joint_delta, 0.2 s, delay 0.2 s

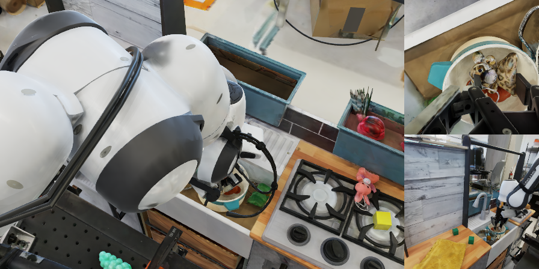R joints -19 67 9 -98 -28 164 31, 588 -67 -22, 1 2 -100, 34 94 3, 45. Camera 138 -318 949, 46 30 -83, 54 -84 0

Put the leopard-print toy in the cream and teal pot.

R509495489499487508512464
